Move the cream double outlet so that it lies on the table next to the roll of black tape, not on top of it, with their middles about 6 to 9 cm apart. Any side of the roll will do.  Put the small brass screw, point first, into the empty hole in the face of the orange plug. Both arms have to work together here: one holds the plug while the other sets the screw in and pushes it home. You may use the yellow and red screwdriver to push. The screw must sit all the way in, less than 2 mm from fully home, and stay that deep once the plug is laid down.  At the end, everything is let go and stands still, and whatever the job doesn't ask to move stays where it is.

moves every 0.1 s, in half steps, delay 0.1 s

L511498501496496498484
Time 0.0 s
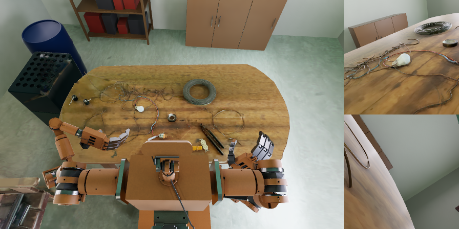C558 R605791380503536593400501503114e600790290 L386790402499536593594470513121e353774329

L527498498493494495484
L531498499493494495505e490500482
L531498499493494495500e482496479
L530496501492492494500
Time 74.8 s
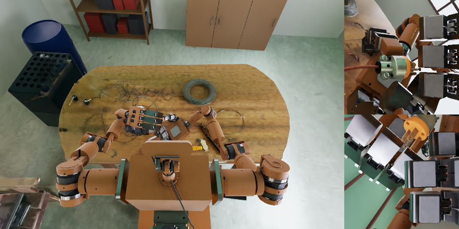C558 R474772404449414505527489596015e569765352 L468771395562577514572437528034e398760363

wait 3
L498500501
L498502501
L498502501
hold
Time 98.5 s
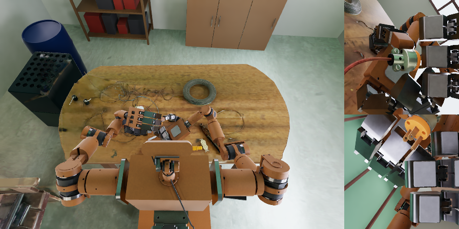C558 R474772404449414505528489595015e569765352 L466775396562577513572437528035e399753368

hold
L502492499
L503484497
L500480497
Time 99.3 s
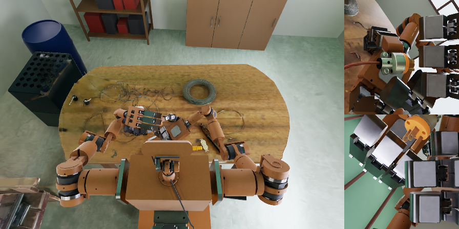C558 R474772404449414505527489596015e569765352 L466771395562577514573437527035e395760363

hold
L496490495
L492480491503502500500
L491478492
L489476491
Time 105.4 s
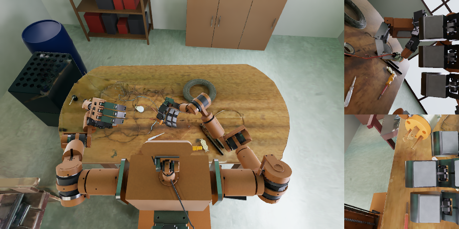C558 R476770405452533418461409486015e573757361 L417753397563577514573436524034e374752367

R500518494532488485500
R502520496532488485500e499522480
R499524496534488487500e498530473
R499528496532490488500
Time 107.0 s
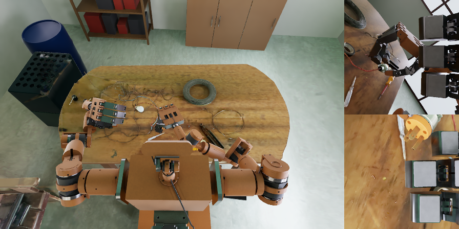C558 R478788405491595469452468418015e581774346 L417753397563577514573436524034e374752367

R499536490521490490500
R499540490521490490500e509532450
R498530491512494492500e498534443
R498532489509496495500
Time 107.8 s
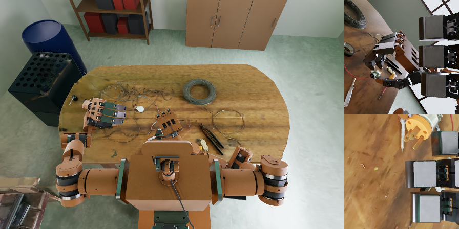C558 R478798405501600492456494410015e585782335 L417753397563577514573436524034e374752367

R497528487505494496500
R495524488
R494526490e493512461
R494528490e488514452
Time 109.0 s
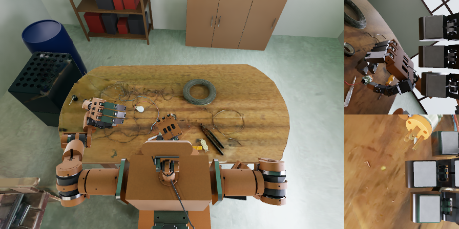C558 R479809405504600497457499410015e581788315 L417753397563577514573436524034e374752367

R494514490e496502483
R492514488e493502480
R492514488
R494512490
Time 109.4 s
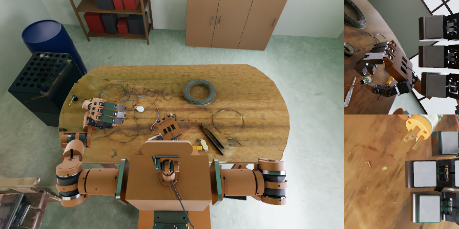C558 R479811405504600498458500409015e580788313 L417753397563577514573436524034e374752367

R494510490
R494510490
R492512491
R491512489e495502485
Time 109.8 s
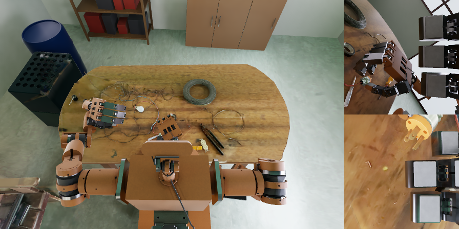C558 R479812405504600498457500410015e580788312 L417753397563577514573436524034e374752367

R494512490e494502484
R492512488
R494510490
R494510490
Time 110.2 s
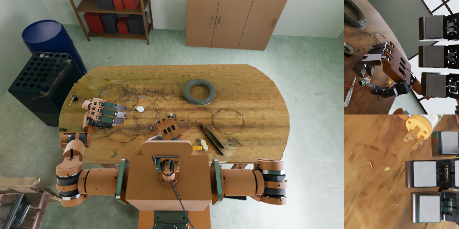C558 R479813405504600498457500410015e579788310 L417753397563577514573436524034e374752367

R492510491
R491512489
R492508488
R494506490
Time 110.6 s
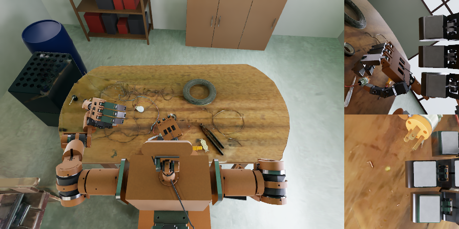C558 R479814405504600497457500410015e579788310 L417753397563577514573436524034e374752367

R492506491
R491506489
R492506488
R496504493
R497504497
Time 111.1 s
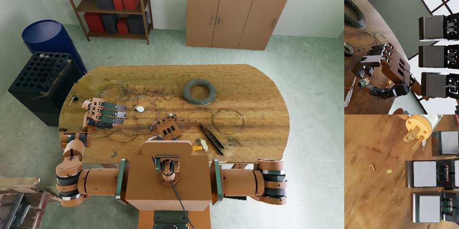C558 R478814404504600497458499409015e579788310 L417753397563577514573436524034e374752367

hold
hold
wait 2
R500504500
R500506500
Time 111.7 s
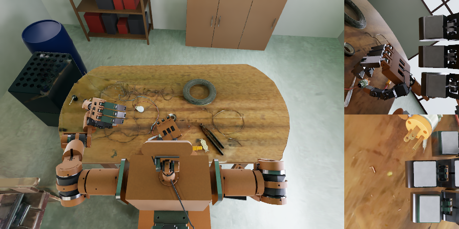C558 R478815404504600497459499409015e579788310 L417753397563577514573436524034e374752367

R500506500
R500504500
R500504500
R500504500
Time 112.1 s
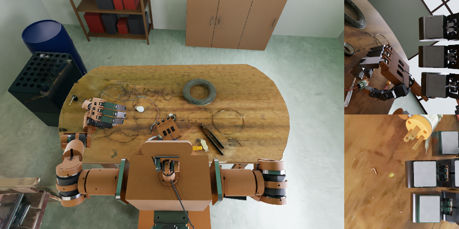C558 R478816404504600497459499409015e579788310 L417753397563577514573436524034e374752367

R500506500
R500506500e495500488
Re494500487
hold
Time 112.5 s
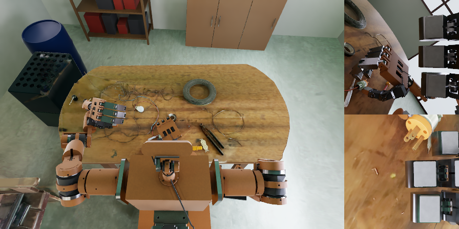C558 R478817403504600497459499409015e579788309 L417753397563577514573436524035e374752367

hold
hold
hold
R500500500500500500515
R500500500502500499515
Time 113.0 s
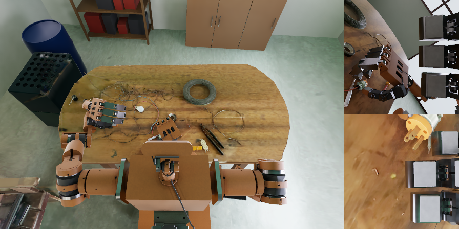C558 R478817403504600497459499409026e578788309 L417753397563577514573436524035e374752367

R500498500502500499510
R500496500500500500509
R500492500500500500508
R500490500500500500508
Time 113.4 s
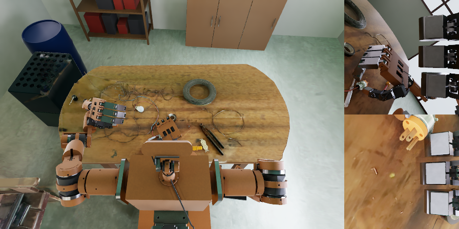C558 R478816404505600497459500409042e578788309 L417753397563577514573436524035e374752367

R500490500
R500488500
R500492500
hold
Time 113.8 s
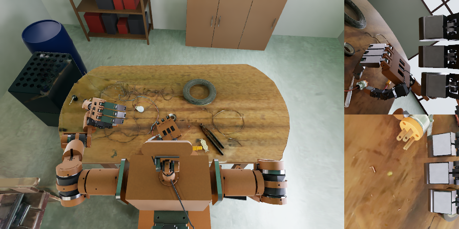C558 R478814404505600497459499409043e578788309 L417753397563577514573436524035e374752367

hold
hold
R500454500
R502412499
R508438493498496504507
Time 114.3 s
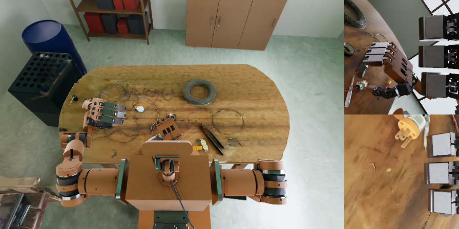C558 R479809403506600497459500409043e579788309 L417753397563577514573436524035e374752367

R519474494498494504507
R526488499
R524488498500496500500e541500526
R526488496502494499500e546500529
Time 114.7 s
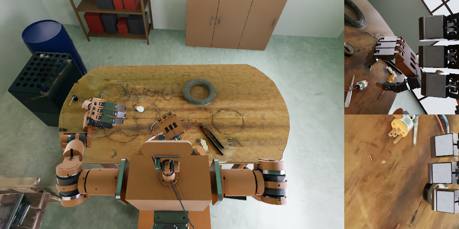C558 R482801402504600497462499408048e584789312 L417753397563577514573436524035e374752367

R526486496502494499500
R526488496499494498500
R516492500
R517498498
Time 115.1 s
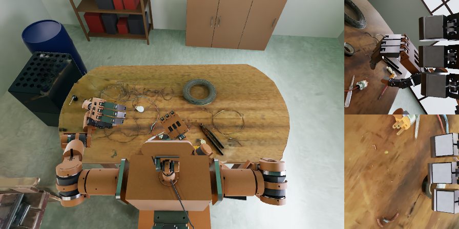C558 R487798402505600498466499406048e593788317 L417753397563577514573436524035e374752367

R523500496500496500500
R527500495500494500500
R529500496500494500500
R529498496500494500500
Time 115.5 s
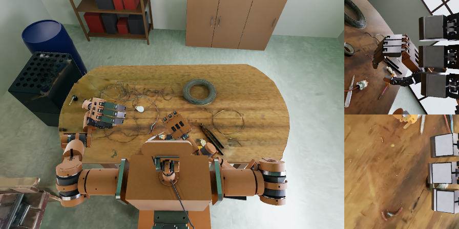C558 R492798401505600497468499405048e600788319 L417753397563577514573436524035e374752367

R529498496500494500500
R529500496502494499500
R521500497
R523502499500496500500
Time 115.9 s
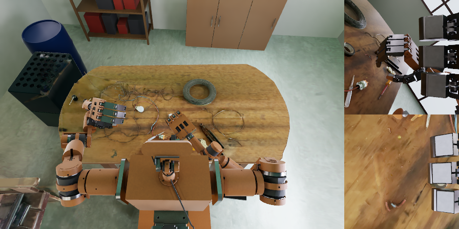C558 R498798400505600498472500404048e609786321 L417753397563577514573436524035e374752367

R526502496500494500500
R530504495500494500500
R530502495500494500500
R529502496502494499500
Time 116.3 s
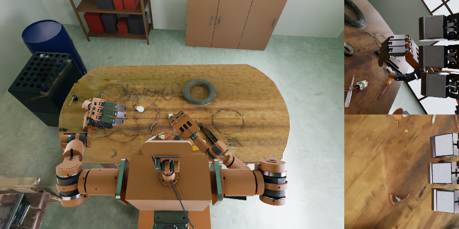C558 R503798400505600498476500403048e616784321 L417753397563577514573436524035e374752367

R529502496500494500500
R529502496500494500500
R521502497
R521502497500494500506
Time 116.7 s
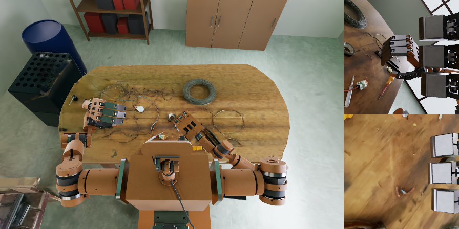C558 R509799399506600499480500402048e626781322 L417753397563577514573436524035e374752367

R526504496500494500506
R529504496502494499500e532486491
R529502496502494499500
R529502496500494500500
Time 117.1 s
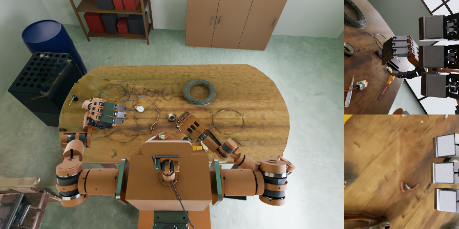C558 R514799398506600500485500401053e633777321 L417753397563577514573436524035e374752367

R529502496499494498500
R530502498500494500500
R521502497e522488489
R521502497502496499500
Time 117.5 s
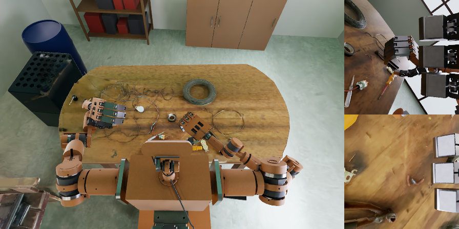C558 R520799397506600500489500401053e639774321 L417753397563577514573436524035e374752367

R526502496500494500500
R529504496500494500500
R530504495499494498500
R529502496499494498500
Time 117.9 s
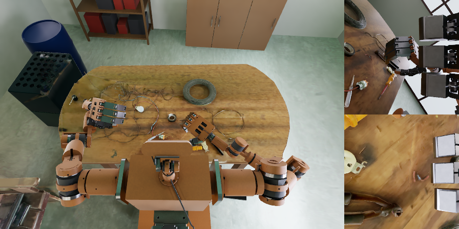C558 R526800396506600500494500400053e645770319 L417753397563577514573436524035e374752367

R530502498502494499500e525482489
R526502496e522484486
R519500494498496501500
R523502502502496499505
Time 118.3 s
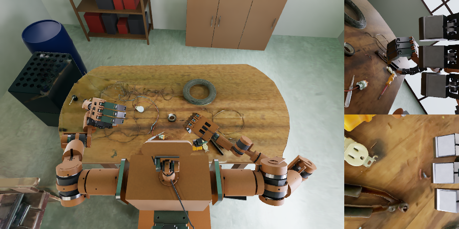C558 R531800395506600500497500400053e651765318 L417753397563577514573436524035e374752367

R520502499500496500505
R519502497500496500500
R517502498502496499500
R514502498
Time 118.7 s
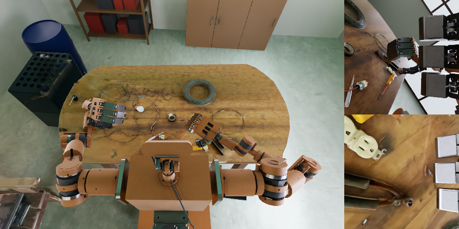C558 R534800394506600501500501400057e654762317 L417753397563577514573436524035e374752367

R514502498500498500500
R511502498
R511500498500498500500
R511500498
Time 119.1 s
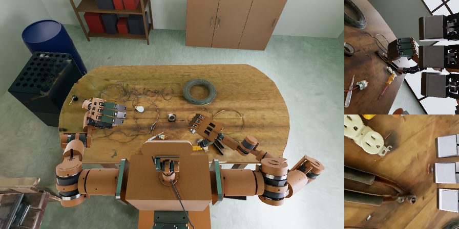C558 R537800394506600501502501400057e656760316 L417753397563577514573436524035e374752367

R510502499500496500500
R507502499
R507500499
R507500499
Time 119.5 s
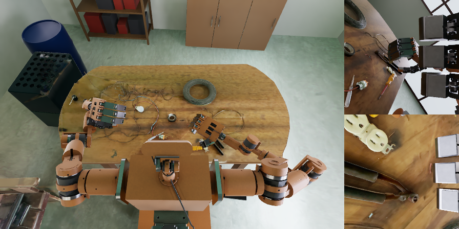C558 R539801394506600501504501400057e657759316 L417753397563577514573436524035e374752367

R506502500
R506502500
R504500499500498500500
R504500499
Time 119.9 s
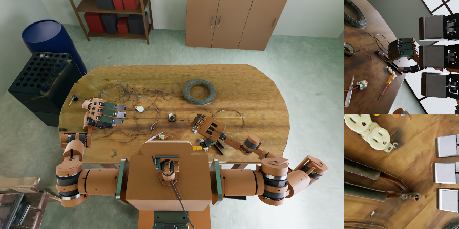C558 R540801394506600501505501400057e658758315 L417753397563577514573436524035e374752367

R504502499
R506502500
R507500499500498500500
R506500498
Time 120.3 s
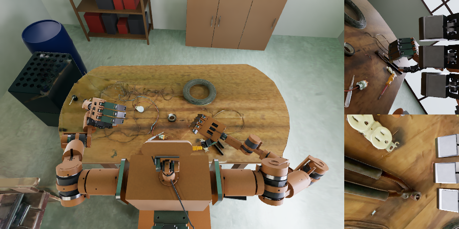C558 R541801393506600501505501400057e659758315 L417753397563577514573436524035e374752367

R504502499
R504502499
R504502499
hold
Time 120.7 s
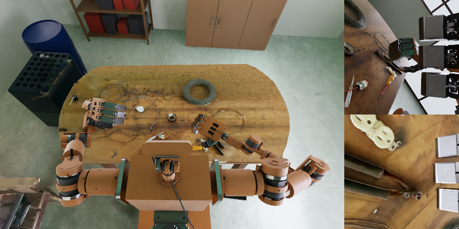C558 R542801393506600501506501400057e659757315 L417753397563577514573436524035e374752367

hold
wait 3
R508506503504498499500
R515512508506498498500
R515514508506500498500
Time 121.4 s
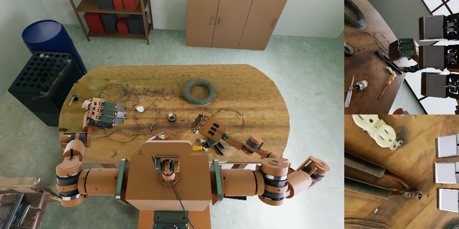C558 R543802394506600503507503400057e659757313 L417753397563577514573436524035e374752367

R514512507506500500500
R512510505506500500500
R510510505
R507508505503500500500
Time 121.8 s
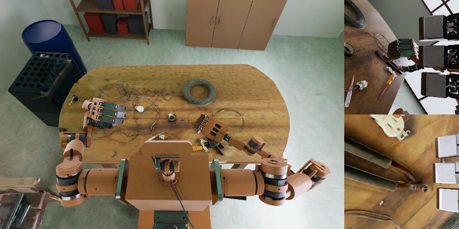C558 R546804395507600507507506400057e659758311 L417753397563577514573436524035e374752367

R504508502
R502510499
R500512500
R501510502
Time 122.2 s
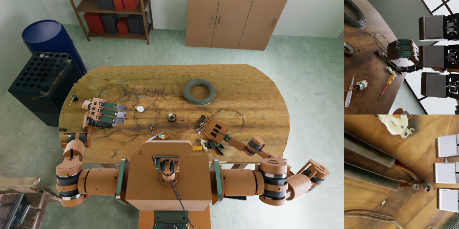C558 R547806396507599508507507400057e658760309 L417753397563577514573436524035e374752367

R501508502e491510489
R500508500e491512489
R500508500
R500506500
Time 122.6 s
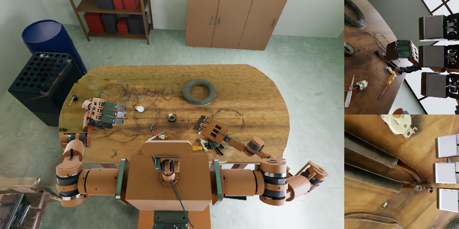C558 R547808396507599508507507400057e657761308 L417753397563577514573436524035e374752367

R501506502
R501506502
R500504500
R500504500
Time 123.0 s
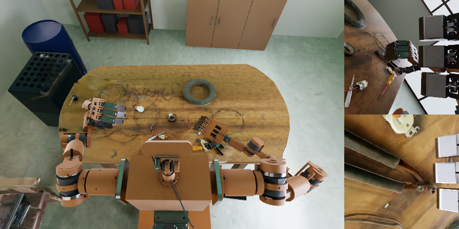C558 R547809396507599508507507400057e656762308 L417753397563577514573436524035e374752367

R500504500502500499500
R500504500
R500506500
R501506502
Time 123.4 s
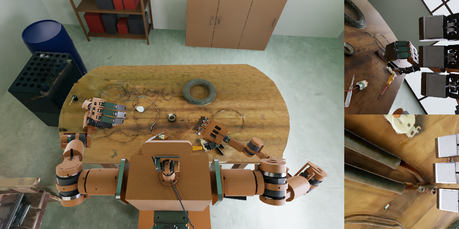C558 R547810396507599508507508401057e656762308 L417753397563577514573436524035e374752367

R501504502
R500504500
R500506500
R500504500
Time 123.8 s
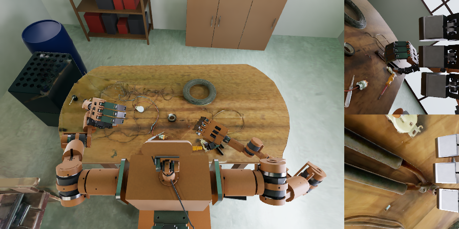C558 R547811396507599508507508401057e656763307 L417753397563577514573436524035e374752367

hold
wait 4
R500502503
hold
R500504500
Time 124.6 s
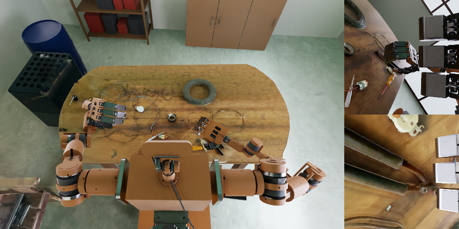C558 R547812396507599508507508401057e655763307 L417753397563577514573436524035e374752367

R500506500
R500506500
hold
R500504500
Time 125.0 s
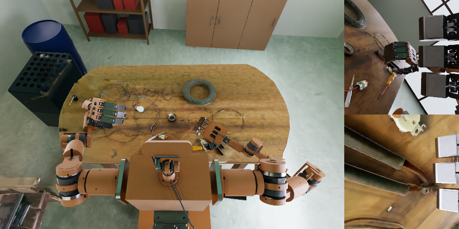C558 R547813396507599508507508401057e655764307 L417753397563577514573436524035e374752367

R500504500
R500504500
R500506500
R500500500
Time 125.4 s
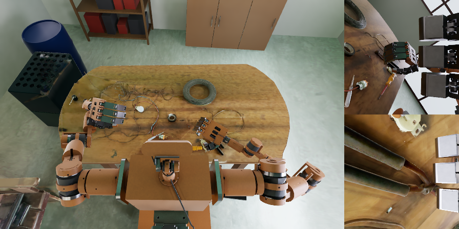C558 R547813396507599509507508401057e655764307 L417753397563577514573436524035e374752367

R500500500
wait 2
R498502507
R495502512
R496504511
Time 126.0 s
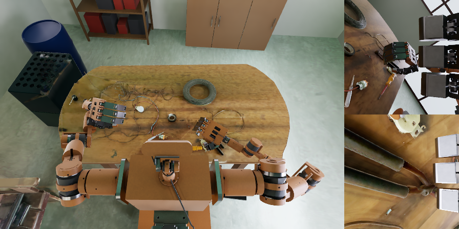C558 R546813397506599508507508401057e654764308 L417753397563577514573436524035e374752367

R495504512500494500500
R495502512500490500500
R496500514502492499500
R496500511502492499500
